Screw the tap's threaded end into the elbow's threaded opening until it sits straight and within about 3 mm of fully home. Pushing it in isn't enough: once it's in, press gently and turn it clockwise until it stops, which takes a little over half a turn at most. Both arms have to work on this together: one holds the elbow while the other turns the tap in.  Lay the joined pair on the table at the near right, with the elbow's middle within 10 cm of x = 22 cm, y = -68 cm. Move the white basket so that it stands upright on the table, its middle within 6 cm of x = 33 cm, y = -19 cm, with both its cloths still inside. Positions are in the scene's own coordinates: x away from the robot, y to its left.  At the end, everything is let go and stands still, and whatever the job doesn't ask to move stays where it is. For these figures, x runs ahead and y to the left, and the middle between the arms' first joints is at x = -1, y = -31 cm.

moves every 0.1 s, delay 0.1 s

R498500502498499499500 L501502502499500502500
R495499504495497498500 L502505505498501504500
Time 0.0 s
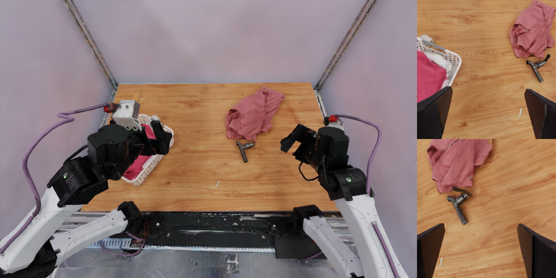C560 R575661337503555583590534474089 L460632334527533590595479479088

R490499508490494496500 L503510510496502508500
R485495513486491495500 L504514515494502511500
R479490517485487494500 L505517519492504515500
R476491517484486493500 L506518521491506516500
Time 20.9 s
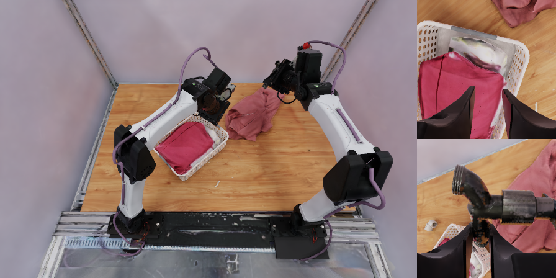C560 R556644399476545586583556494019 L502670372523588542584504446034

R495440510525504528490 L456535520481473501500
R495439507525503528490 L455533520482473500522
R495439505525503528490 L454532519482473499522
R495438502526501528490 L454533518483473499540
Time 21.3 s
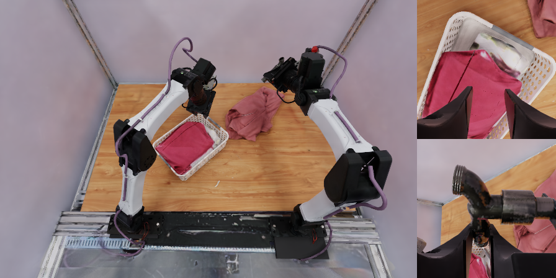C560 R556640403475531592568573494019 L490671381515590540595498469047

R495439499526500527490 L454535517482473498534
R496443495523499521490 L466535508484480499526
R496443493523498520490 L466535507484480499508
R496442490523497521490 L465536506484479498500
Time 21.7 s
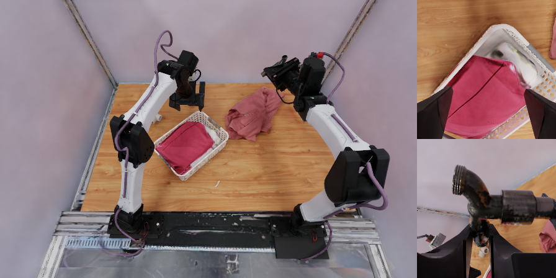C560 R556637406474517595551586499019 L478672389509592538600492494088

R496447489521497518490 L472534504485484499500
R497449487521497519490 L466537506485481498500
R496448485522496520490 L459538507485479498500
R496452485521496516490 L467536504486483498500
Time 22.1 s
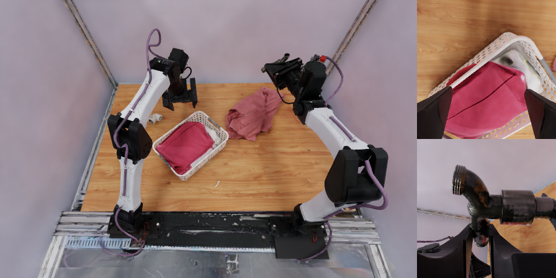C560 R556633406473506596538593505019 L471674393507593535599489511088

R497452483521495517490 L463537506486481498500
R497450481522495518490 L461538506485479497500
R498455482520495516490 L468537503486483497500
R497458479519494516490 L463540502485481497500
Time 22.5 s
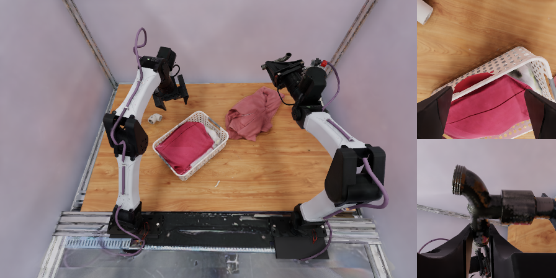C560 R556630405472494596524596513019 L461676397504594534595486529088

R497459477520493517490 L459541501485479496500
R497463478518493515490 L467539499486482497500
R496466478518493515490 L463542499486481496500
R496466478518493514490 L462543499486480496500
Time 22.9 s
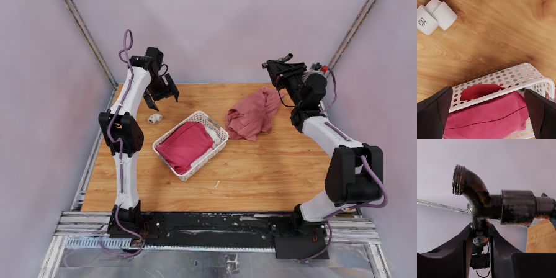C560 R555626403470483594510597521019 L451679400502595531587484546088

R497470479516493513490 L466542497486483496500
R497476481514494511490 L467546497486483496500
R498478483513495509490 L472547496486486496500
R498479483512495507490 L477545495487488496500
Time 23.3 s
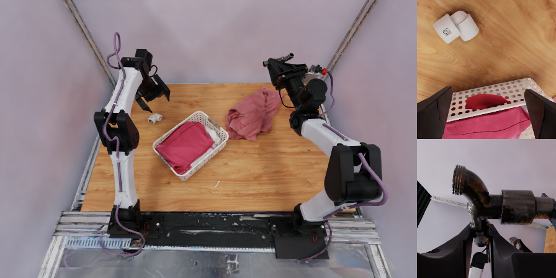C560 R555623401469474591499596528019 L441682402499596528578483560088

R498480484511496506490 L480544494487489496500
R498481484511496505490 L482543494488491496500
R498483485510496505490 L486543492488493497500
R498485486509497504490 L489543492488495497500
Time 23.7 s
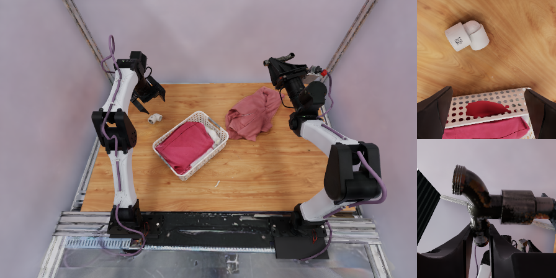C560 R555621400469469590495595531019 L436685403499596526572483567088

R498486486509497504490 L492545490487496498500
R498486486509497504490 L492548489486497498500
R499485486509497504490 L492549488486497498500
R499486487508497503490 L492546488486497498500
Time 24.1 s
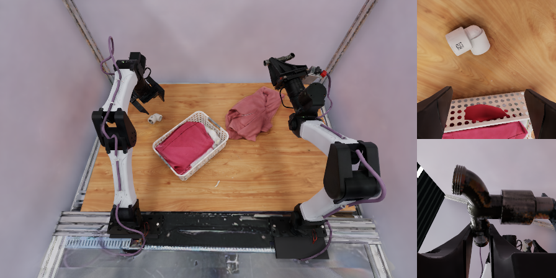C560 R555621400469467589492594532019 L436687404499597526570483569088

R499486487508498503490 L492542488487497498500
R498487487508498502490 L492540487487498498500
R498487487508498502490 L492537487488498498500
R499488488507498501490 L493535487488498498500
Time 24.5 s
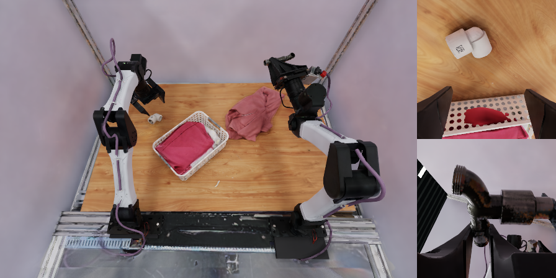C560 R555620399469466589491594533019 L436689404499597524570484570088

R499488488507498501490 L493535487488498498500
R499488488507498501490 L493535487488498498500
R498488488507498501490 L493535487488498498500
R498488488507498501490 L493535487488498498500
R498488488507498501490 L494533487489498498500
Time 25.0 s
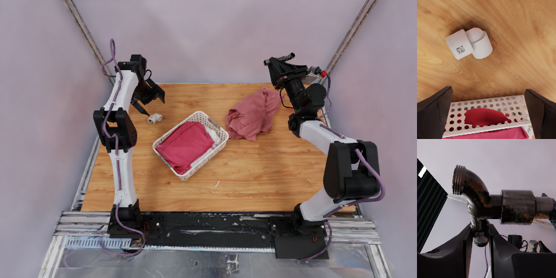C560 R555620399469466589491594533019 L435691404499597523569484570088

R499488488507498501490 L496524488491499498500
R499488488507498501490 L499511491495500499500
R498488488507498501490 L502500496
R498488489506498501490 L502499497
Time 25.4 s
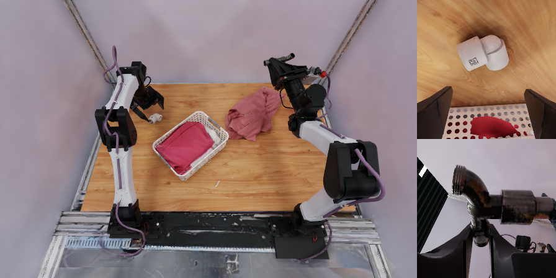C560 R555621399469465588490594534019 L433698402499599515568489573088

R498488489506498501490 L502499497
R499488490506499501490 L502499497
R499488490506499501490 L502499497
R499488490506499501490 L502499497
R500488490506499501490 L502499497
R500488490506499501490 L501499497
R500488491506499501490 L502499497
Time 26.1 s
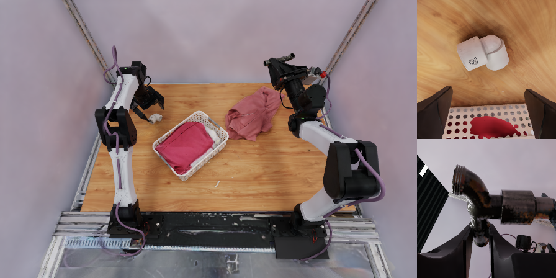C560 R555620398469465588490593534019 L433698402500599515568489573088

R499488491505499501490 L501499497
R499489492505499501490 L501499497
R499490492505499501490 L501499497
R500490492505499501490 L501499497
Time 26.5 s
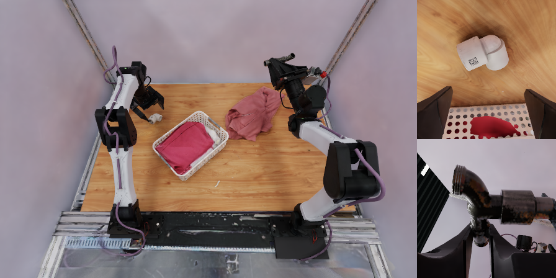C560 R555620398469464588490593535019 L433698402500599515568489573088

R500490492505499501490 L501499497
R500490493504499501490 L501499497
R500491493504499501490 L501499497
R499491493504499501490 L501499497
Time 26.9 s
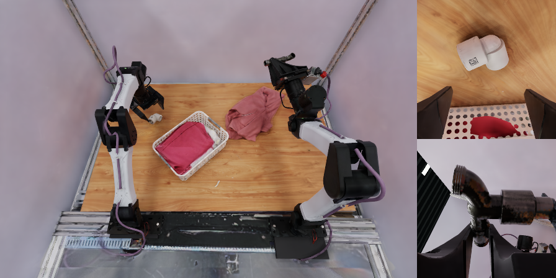C560 R555620398469463588489593535019 L433698402500599515568489573088

R499491493504499500490 L500502498499497499500
R499491493504499500490 L499504499498493499500
R500491493504499500490 L498507500498489499500
R499491493504499500490 L497508502498487498500
R499491493504499500490 L496511502497486498495
R499491493504499500490 L495513503497485498495
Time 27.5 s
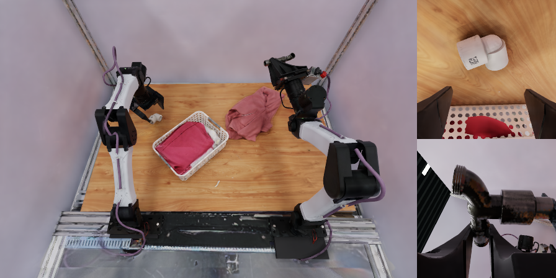C560 R555620398468463587489593535019 L433699402500599514562489578087

R500491493504499500490 L495514503497484498494
R499491493504499500490 L495512504497484498500
R499491493504500501490 L495513504498484498500
R499491493504500501490 L495516505498485498500
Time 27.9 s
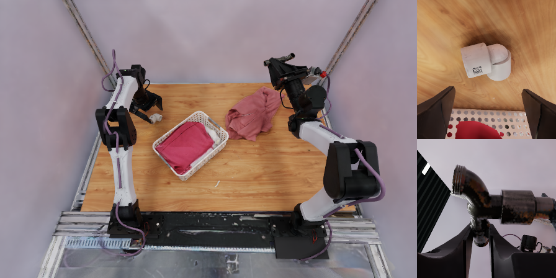C560 R554620398468463587489593535019 L432703402500599511550491586082

R500491494504500501490 L496519504499489499500
R501491494504500501490 L498522503499493499500
R501491494504500501490 L499525502499496500500
R501491494504500501490 L499523504
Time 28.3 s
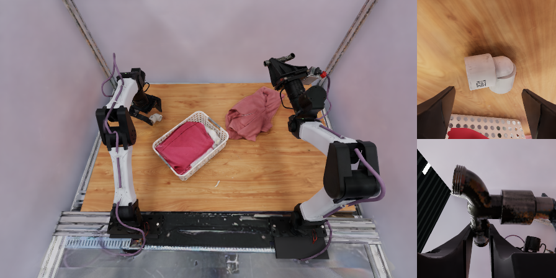C560 R554620398468463587489593536019 L431707402500600508542492591081

R501492495503500501490 L498522505
R501492495503500501490 L499522504
R501492495 L498522504
R501492495 L499522504
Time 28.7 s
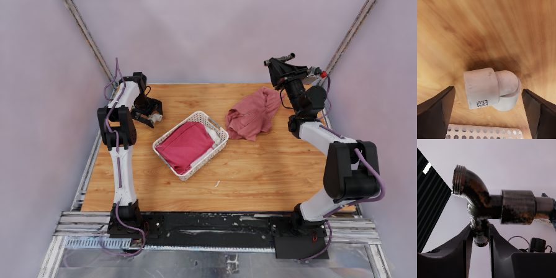C560 R554619398468462587489593536019 L432713402500600508541493591081

R501492495 L498517504
R500492495 L498514504
R500493495 L499514504
R500493495 L499506504501499501460
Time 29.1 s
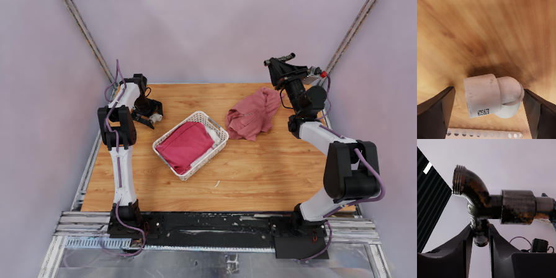C560 R555619397468462587489592537019 L431714402501600508540493591081

R501494496 L499499504501499501460
R501494496 L499499504502499501460
R500494496 L499499503501499501460
R500494496 L499496503501500501460
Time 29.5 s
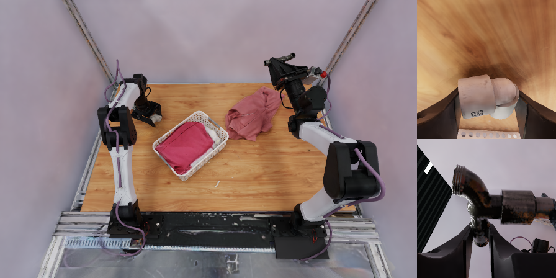C560 R555619397468461587489592537019 L431714402501600508540493591059

R500494496 L499493503501500501460
R501494496 L499493503
R501494496 L499493504
R501495497 L498493505
R500494497 L499494505
R500494497 L499494505
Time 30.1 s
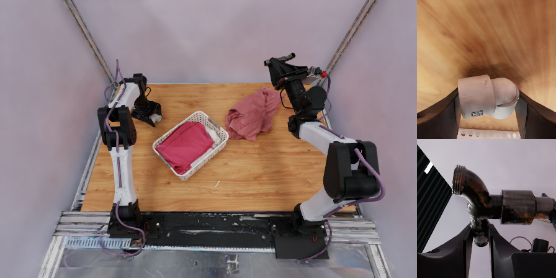C560 R555619397468461586489592537019 L431714403501600508540492591059

R500495497 L498495504
R501495497 L499495504
R501495497 L499495504
R501495497 L498495504
R500495497 L498495504
R500495497 L499495504
R500495497 L499495504
R500496497 L499495504
R500496497 L498495504
R500496498 L498495504
R501495498 L499495504
R500495498 L498495504
R500495498 L499495504
R500495498 L499495504
R501495498 L499495504
R500495498 L498495504
R500495498 L499495504
R500495498 L498495504
R500495498 L499496504
R500495498 L499496504
R500495498 L499496503
R500495498 L499497503
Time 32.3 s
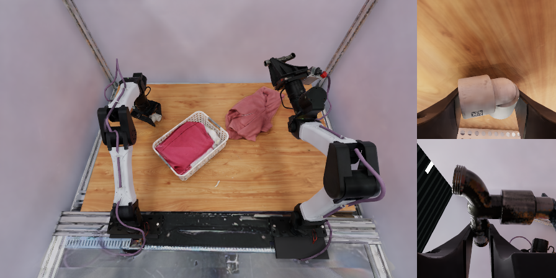C560 R555619397468461586489592537019 L431713403501600509540492591059

R500495498 L499497503
R500496498 L499497503
R501496498 L499497503
R500498499 L499498502
L499498502
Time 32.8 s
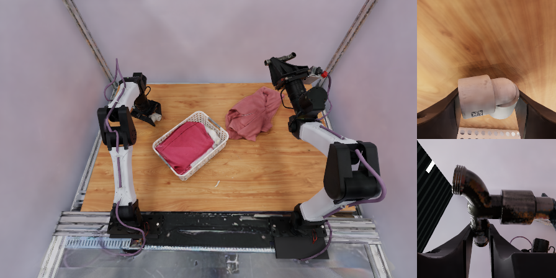C560 R555618396468460586489592538019 L431713403501600509540492591059

L499498502
L498484501502503501490
L497470499503506500490
L494464497503512500490
L491459496504518500490
L488465495505522500490
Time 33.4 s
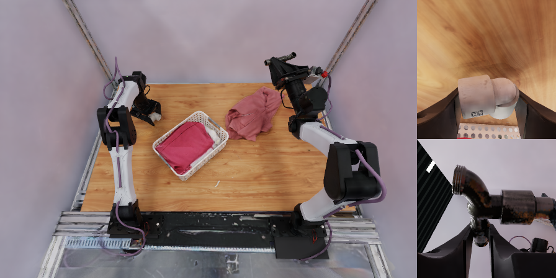C560 R555618396468460586489592538019 L431710402501600508544492590059

L487472493504525501490
L488478492504527501490
L489478493504528501490
L489477495505528500490
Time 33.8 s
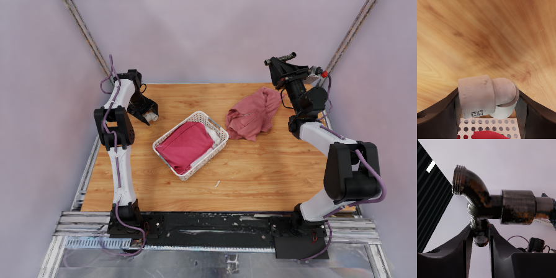C560 R555618396468460586489592539019 L427708400502600507561493579059

L488477496505528500490
L487478497505528500490
L487480497505528500490
L487483496504528500490
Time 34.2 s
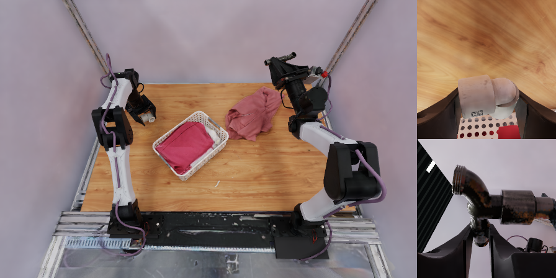C560 R555618396468460586489592539019 L424706398504600507577492563059

L488485495504528500490
L488486496504528500490
L487487496504528500490
L487487496503528500490
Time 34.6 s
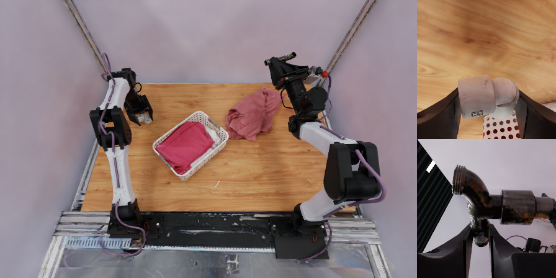C560 R555618396468460586489592539019 L421705396506600506590492543059

L487487496503528500490
L487488497503528500490
L488491496503528500490
L488493495502528500490
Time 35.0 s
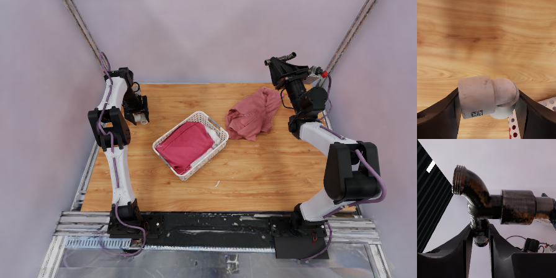C560 R555618396468460586489592539019 L417704394507600505597492521059

L487493495502528500490
L487493495502528500490
L487493494502528500490
L488496494501528499490
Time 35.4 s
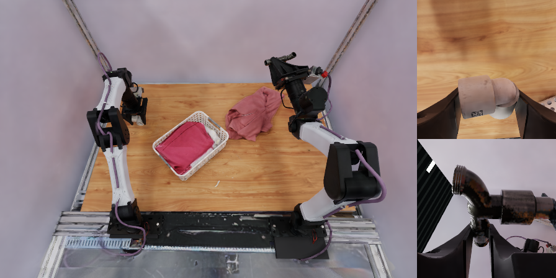C560 R555618396468460586489592539019 L413704393507600504600493495059

L488499493500527499490
L490511493499524499490
L492523493497520498490
L495530494497515498490
